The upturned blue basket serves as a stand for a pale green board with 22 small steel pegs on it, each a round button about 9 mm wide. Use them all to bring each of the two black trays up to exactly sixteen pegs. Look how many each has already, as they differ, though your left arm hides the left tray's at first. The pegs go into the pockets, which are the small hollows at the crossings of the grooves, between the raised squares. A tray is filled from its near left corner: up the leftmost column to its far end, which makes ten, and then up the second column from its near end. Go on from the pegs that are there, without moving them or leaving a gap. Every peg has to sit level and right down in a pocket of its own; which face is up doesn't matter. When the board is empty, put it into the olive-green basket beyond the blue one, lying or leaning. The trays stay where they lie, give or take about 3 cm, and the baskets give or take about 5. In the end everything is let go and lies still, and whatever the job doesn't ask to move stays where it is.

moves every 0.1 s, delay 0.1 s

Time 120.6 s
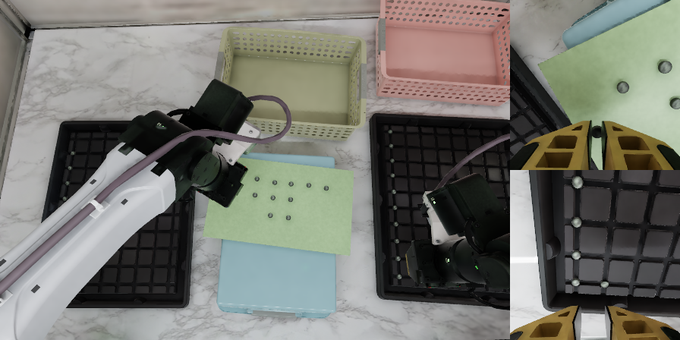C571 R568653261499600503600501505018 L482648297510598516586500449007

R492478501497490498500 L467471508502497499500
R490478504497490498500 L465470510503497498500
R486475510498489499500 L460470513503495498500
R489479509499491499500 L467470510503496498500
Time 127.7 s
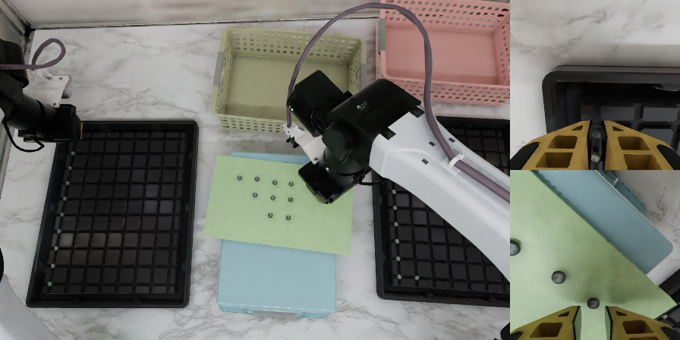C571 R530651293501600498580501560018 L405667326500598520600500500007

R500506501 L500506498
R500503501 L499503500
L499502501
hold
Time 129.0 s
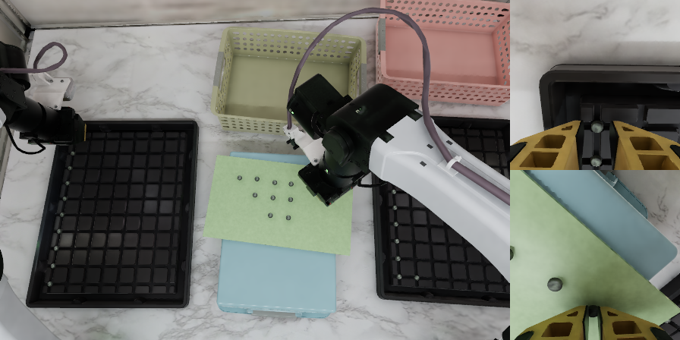C571 R530652293500600499581500559007 L405668326500598520600500500018

R500501499499500500495
R500501500499500500495
R500501500500500500506
hold
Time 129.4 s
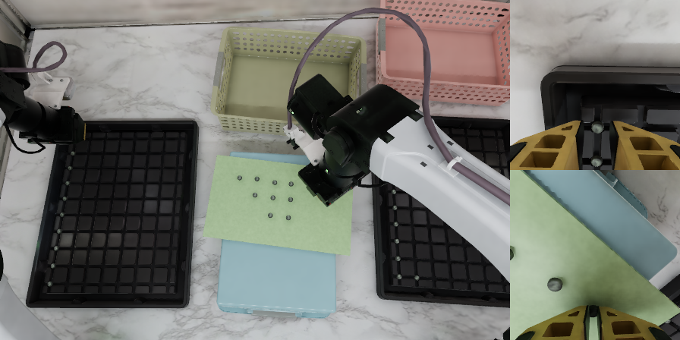C571 R530652293500600499581500559007 L405667327500598521600500500018

L500502499
L501503498
L501503498
L501503498
L501503498
L501503498
L500503498
L500503498
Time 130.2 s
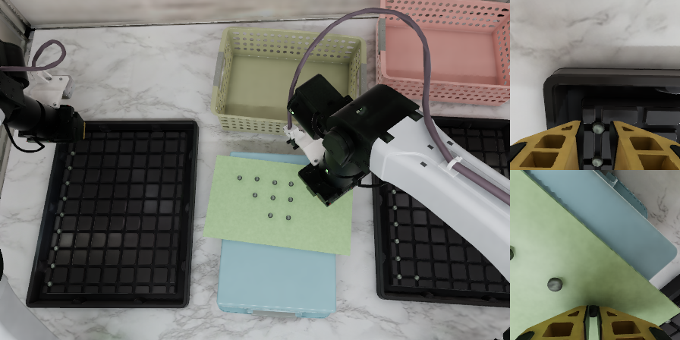C571 R530652293500600499581500559007 L405667327500598521600500500018

L500502499
hold
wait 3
R500496499 L503488498499502500500
R500491499 L506476497499505501500
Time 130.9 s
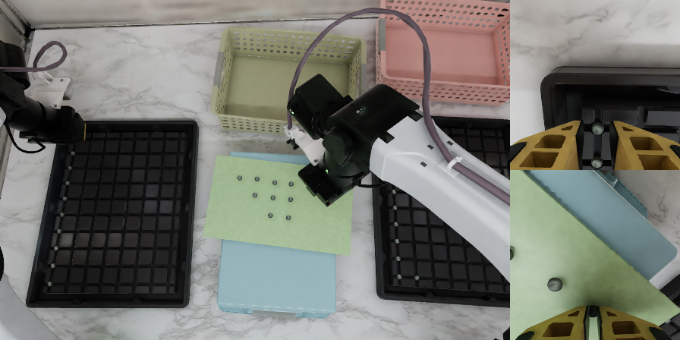C571 R530652293500600499581500559007 L405668326500598520600500500018

R502485499500501500500 L515466493499507501500
R503478498500503500500 L524462489499509501500
R505472496500504500500 L532457484499510502500
R504472497500504500500 L526457488501508502500
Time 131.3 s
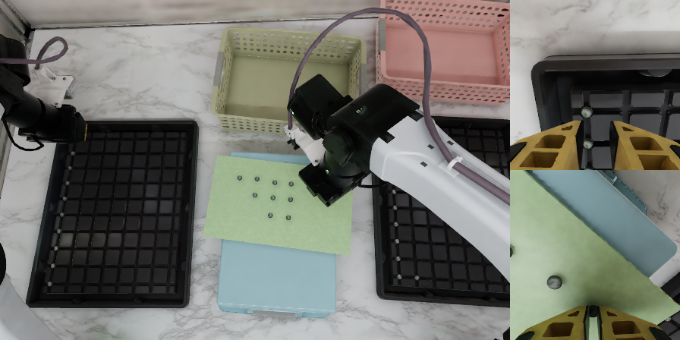C571 R531651292501600498582500558007 L410664324502599514600499493018

R510471494501505501500 L527456488503508502500
R515471490501507501500 L528459486503508502500
R520468486502508501500 L535461482502509502500
R519470486502507501500 L529468484502507502500
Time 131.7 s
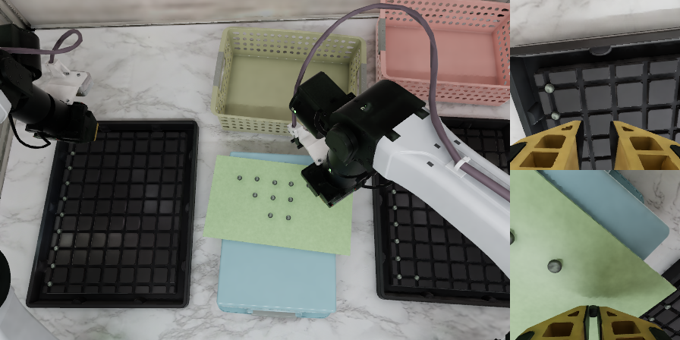C571 R533648291501600498584500554007 L419655321503599515599499485018

R522474485502508501500 L530473480500507503500
R524479483501508501500 L530477476499506503500
R527481481501509501500 L535479472498507503500
R520480487502507502500 L528480476499505502500
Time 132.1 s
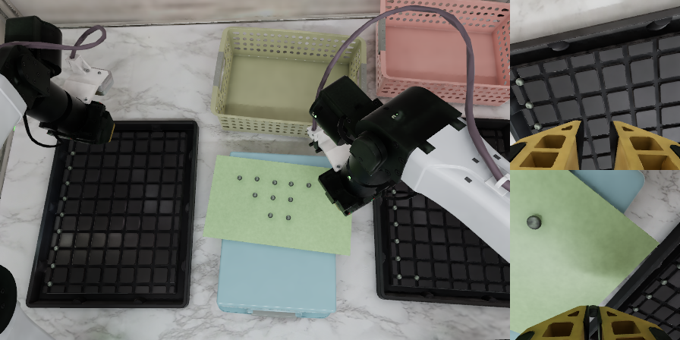C571 R539646286502600497588500548007 L430650318503599513597500475018

R519481487503507502500 L527479477500504502500
R520483486502507502500 L528480476500503502500
R525486483502509501500 L534480472499504503500
R518484489503507502500 L529482476500503502500
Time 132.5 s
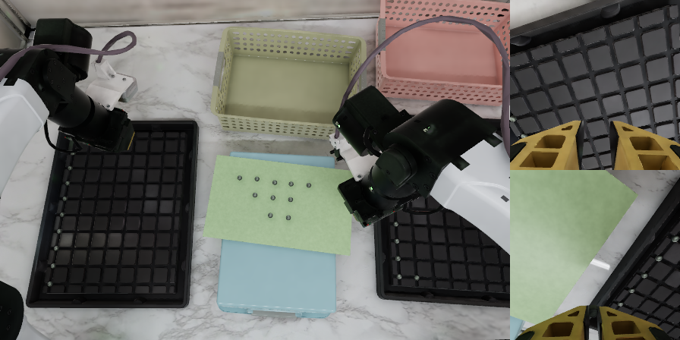C571 R546645281502600496591500542007 L441647313504599511595500468018

R517485489504507502500 L527483476500503502500
R518487488504507502500 L526484475500503502500
R523490485503509502500 L532484473500504503500
R517488491504507502500 L527485477500503502500
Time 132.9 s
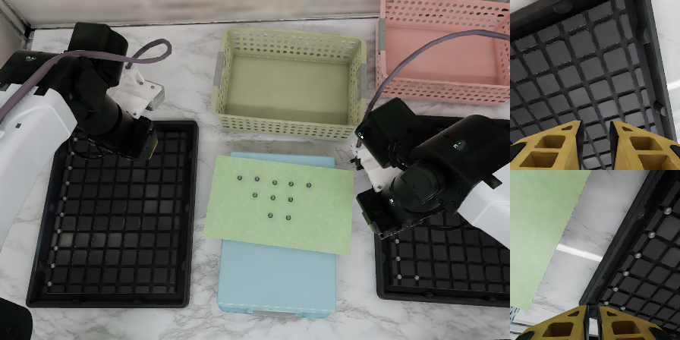C571 R552645276503600495594499535007 L452645308504599509592500461018

R515490492505507503500 L527485476500503502500
R515493491505507502500 L525486476500503502500
R520496487504508502500 L531485474500504502500
R515492493505507502500 L525484478501503502500
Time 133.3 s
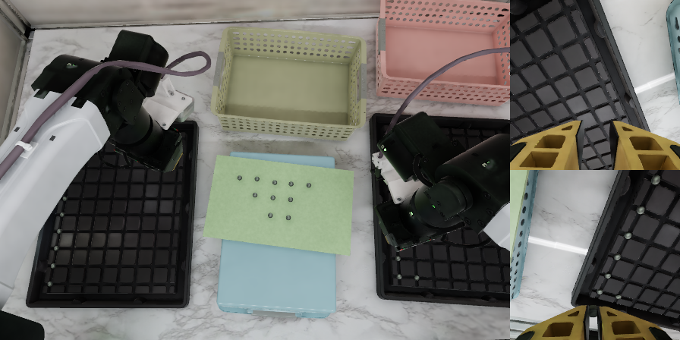C571 R558646272503600495596499529007 L463645303503600506589500454018

R513495494505507503500 L526484479501503502500
R513499494505507503500 L526483480502502502500
R516504490504508502500 L532482480502503501500
R511499495505507502500 L526484483503503501500
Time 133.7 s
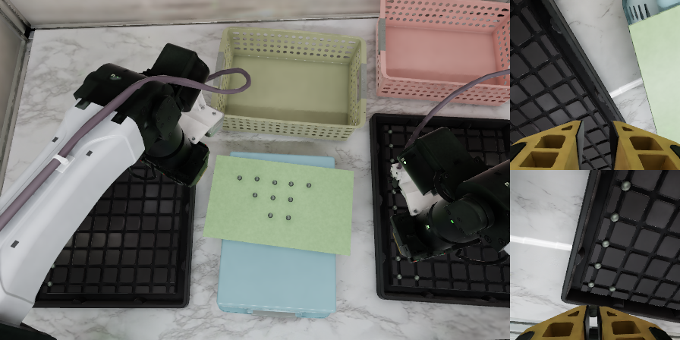C571 R563649267503600494598499522007 L474644297502600504585500448018

R508501498506507502500 L526486484502503501500
R508505499506507502500 L527490483501502501500
R511511496505508502500 L534491481501504502500
R508505499505507502500 L527495484500503502500
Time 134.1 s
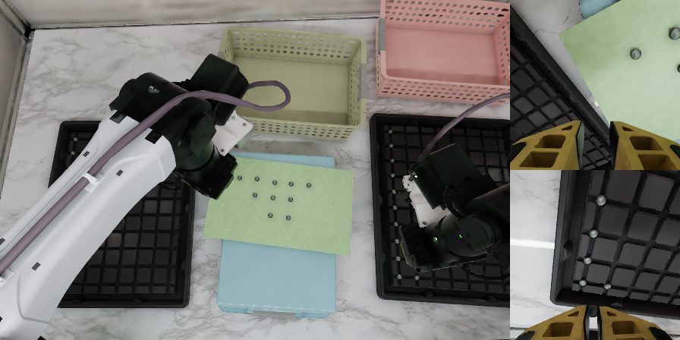C571 R567654264503600494599498515007 L484641292504600505582500442018

R505506503506507503500 L526501485499503503500
R503509505507507503500 L526505485498502503500
R505513504506508502500 L530505484498503503500
R503508505506507502500 L526503484499503502500
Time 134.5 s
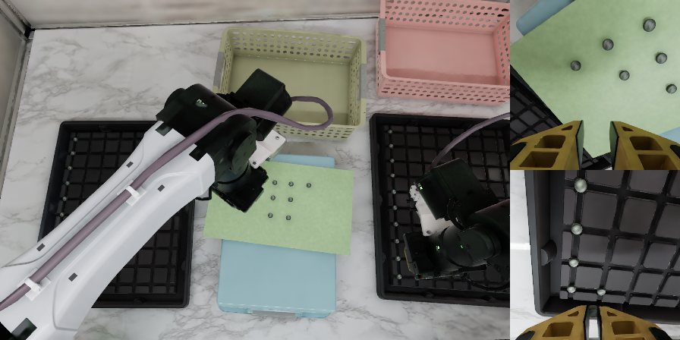C571 R570660261503600494600498509007 L495642288503600503577500437018

R502505509507507502500 L520505486499503502500
R501503511507507502500 L514506489499502502500
R501503510506507502500 L513508491499502502500
R501502509506506502500 L513508491499502502500
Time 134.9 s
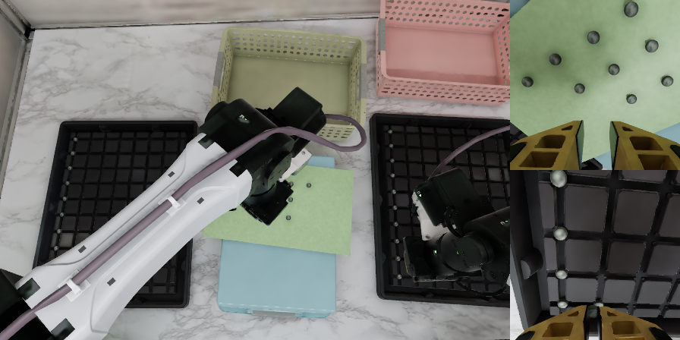C571 R571664261502600495600498503007 L501645285501600501574500433018

R500501509505505502500 L511506492500502501500
R500500508504504502500 L510503494
R500497508504503502500 L507501497
R500497508503503501500 L507503498501500500500
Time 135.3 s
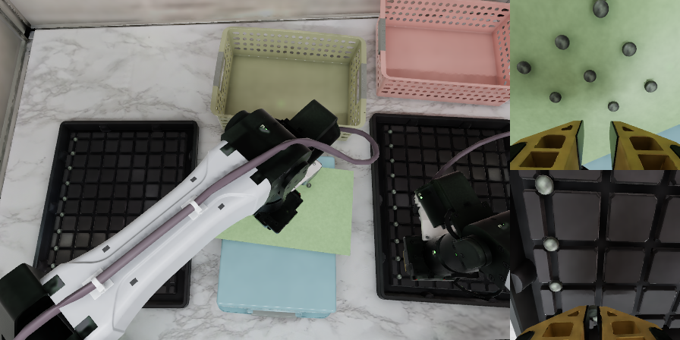C571 R571667262501600497600499499007 L504647282500600500572500430018

R500498506503503501500 L506505498501501500500
R500499506503503501500 L507507498
R501500505502503501500 L508508498501502499500
R501498506502503501500 L507507499
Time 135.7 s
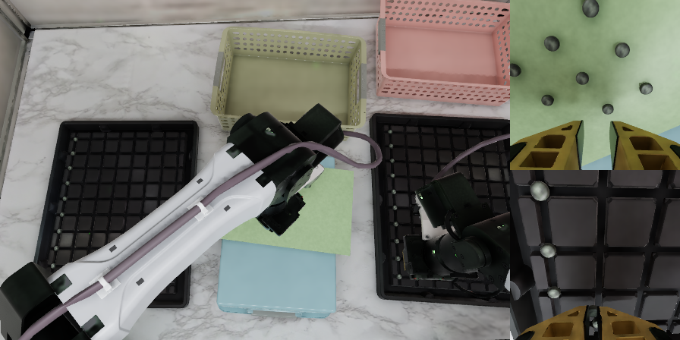C571 R571668262501600498600499497007 L504648282499600499571500430018

R500497506502502501500 L506506499
R500496506 L504505499
R500496505 L504505498
R500496504 L504505498
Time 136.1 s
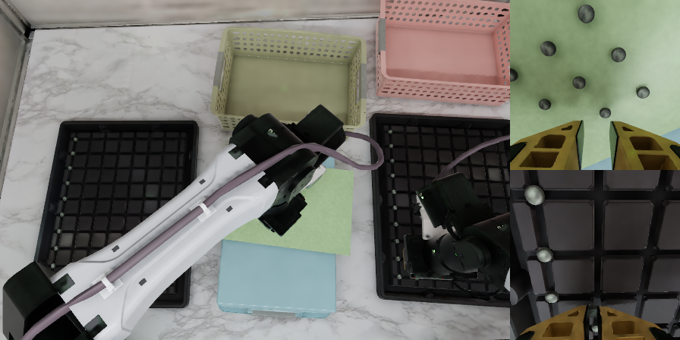C571 R572668262501600498600499496007 L505648282500600499571500430018

R499496504 L504505498
R499496504 L503504498
R499496504 L501503499
R499496504
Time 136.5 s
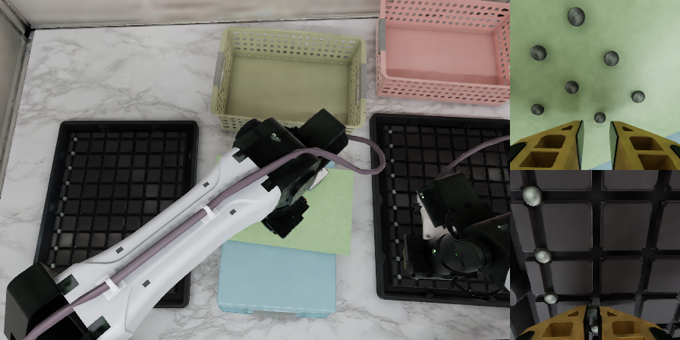C571 R572668262501600498600499496007 L506649281500600500570500429018

R499496504
R499496504
R499496504 L500498500
R499497503 L499498500
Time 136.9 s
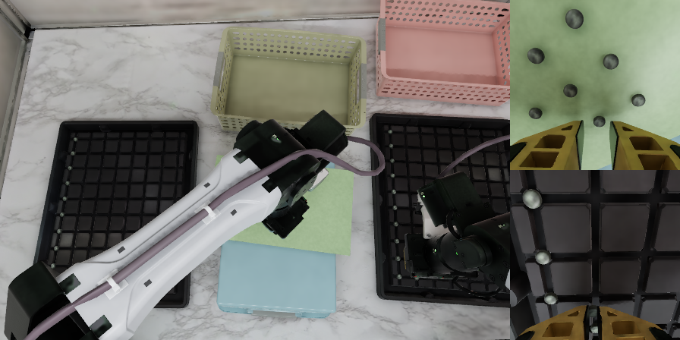C571 R572668263501600499600499495007 L506650281500600500570500429018

R499498501 L499498500
L499498500
L499498500
L499498500
R500500499 L499500499
R500502499 L499501498
R501502499 L499502498
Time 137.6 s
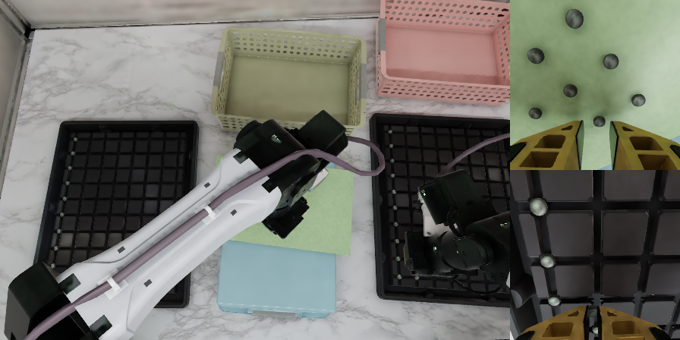C571 R572667264501600499600499495007 L506650281500600499570500429018

R501503499 L500502498
R502504499 L501501499
R502505499 L502500499
R502505499 L502500500
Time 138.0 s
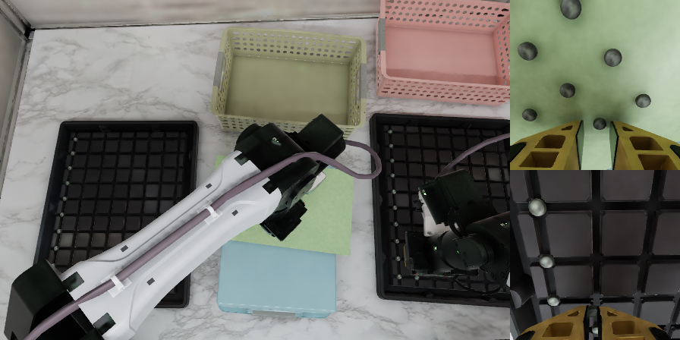C571 R572667264500600499600499495007 L505651281499600499570500429018

R502506499 L502501499
R501506499 L502500499
R501506499
R501506498
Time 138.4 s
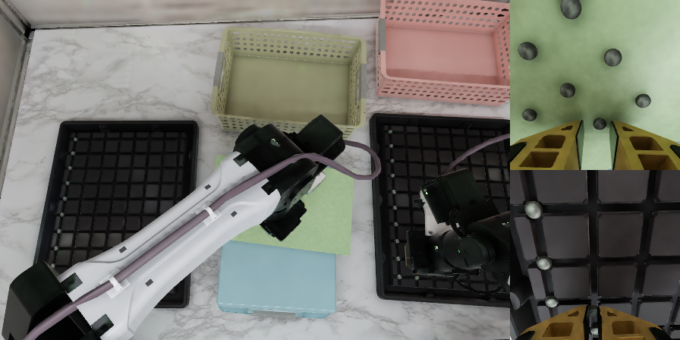C571 R572667264500600500600500494007 L505652281499600499570500429018

R501506498
R501506498
R501505497
R501504497
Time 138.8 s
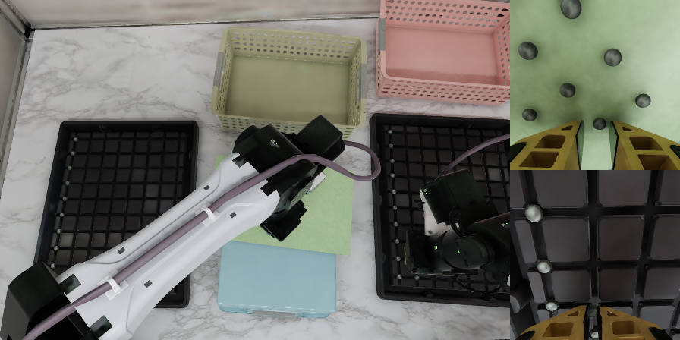C571 R572668264500600500600500495007 L505652281499600500570500429018

R500503498
R500502498
hold
hold
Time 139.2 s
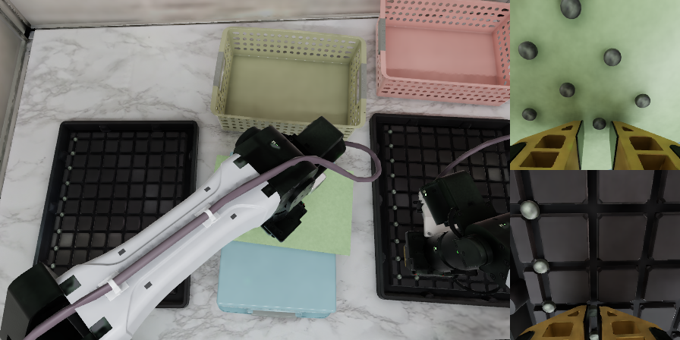C571 R572669264500600500600500495007 L505652281499600500570501429018

hold
R500500499500500500514 L500500500500500500495
R500500499500500500510 L500500500500500500495
R500500500500500500506 L499500500500499500493
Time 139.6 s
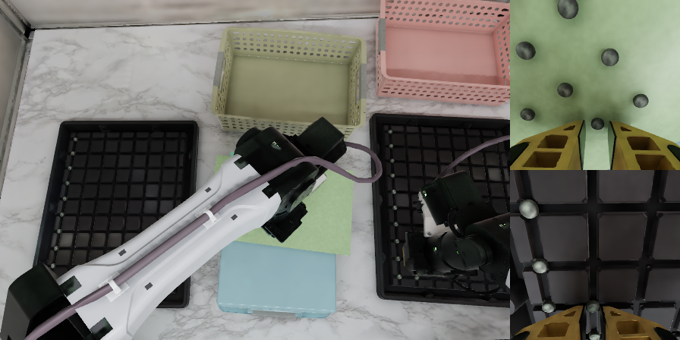C571 R572669264500600499600500495019 L505652280499600500570501429013

L498500501500499500494
L498500502500499500495
L498500503500499500495
L498500503500499500495
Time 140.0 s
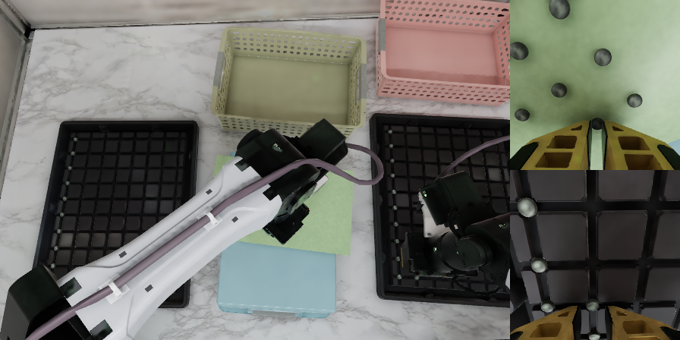C571 R572669264500600499600500495018 L506652280500600500570500429007

L499500502500499500495
L500500502500500500506
L500500501
hold
hold
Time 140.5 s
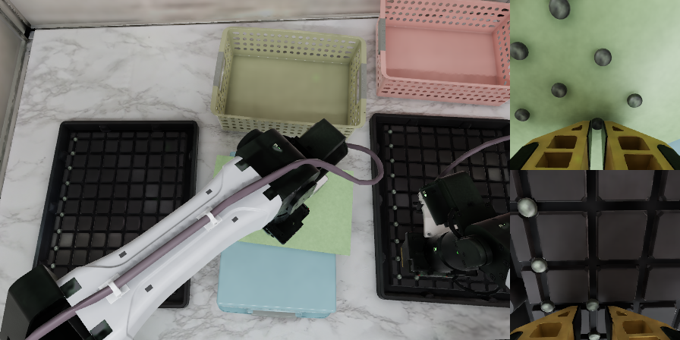C571 R572669264500600499600500495018 L506652280500600500570500429007

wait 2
R499491500500498500500 L500496501
R499482500500495500500 L500491501
R496467501500491500500 L491479499500497500500
R494454503501488500500 L483466497500494500500
R490452502501487500500 L469465492500492500500
R489457497499488500500 L459464487500490500500
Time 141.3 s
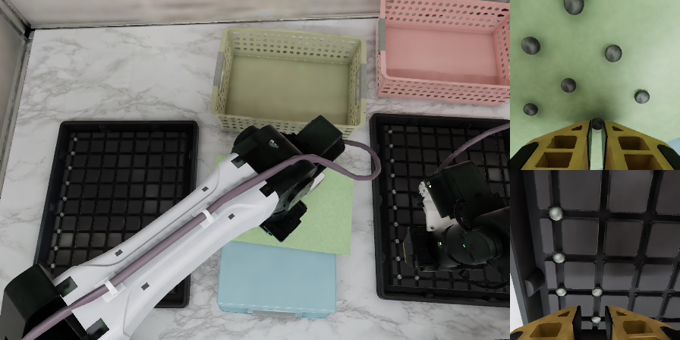C571 R570659267499600502600501504018 L503649281500600500573500432007

R489464493497489499500 L452469482500490500500
R487469494496489498500 L448480479498490502500
R482471496497489499500 L449489478498490502500
R480474498497490498500 L450492479498491502500
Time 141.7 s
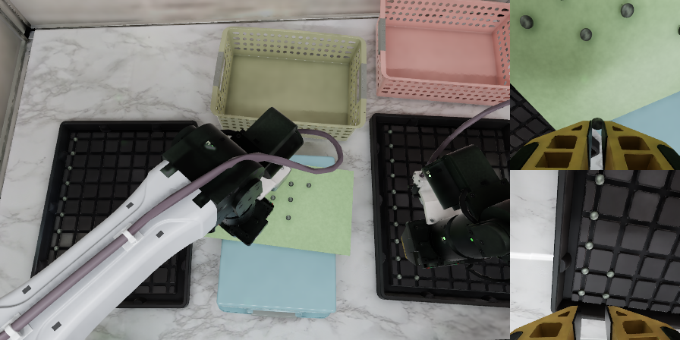C571 R565649268499600503599501516018 L489642277501600501580500440007

R479479499497491498500 L452493481499491501500
R477482500497491498500 L455492484500491500500
R476484502497492498500 L456493484500491500500
R475486503497492498500 L457495485500492500500
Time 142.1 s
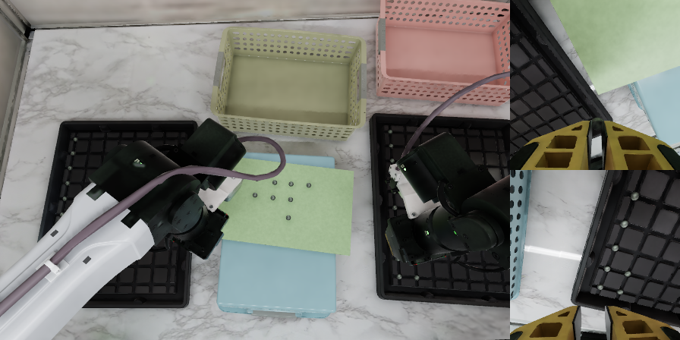C571 R556644270499600501596501528018 L473642272500600500587500450007

R474487504498493498500 L456497484500492500500
R474489504498493498500 L456498484500493500500
R484491501498496498500 L471498488
R484493502499496498500 L472499489501498500500
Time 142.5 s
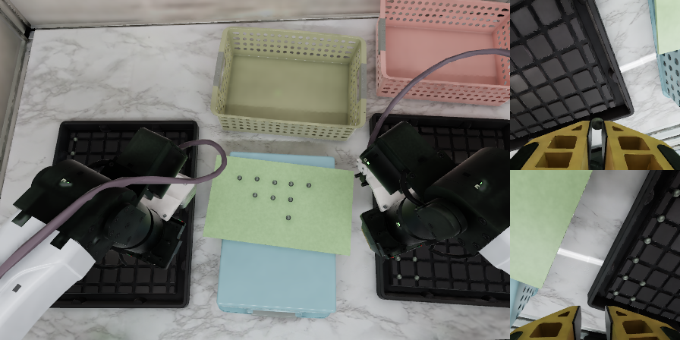C571 R547642272499600501593501537018 L459642268500600500593500462007

R481493502499495498500 L468502488500498500500
R474493505499493499500 L459504485500496500500
R472494507499492499500 L457504486501495500500
R473496507499492498500 L460505487502496500500
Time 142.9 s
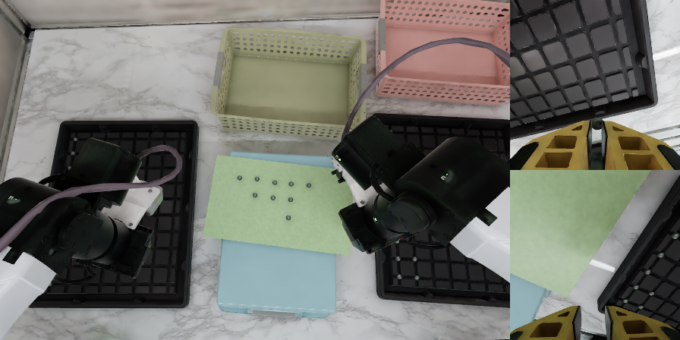C571 R539641274499600501590501543018 L447644264500600499596500471007

R473496507499491498500 L461507487501497500500
R472498506499491498500 L461511489501497500500
R473499507499491498500 L462513490502498500500
R474500507499490498500 L462516490502498500500
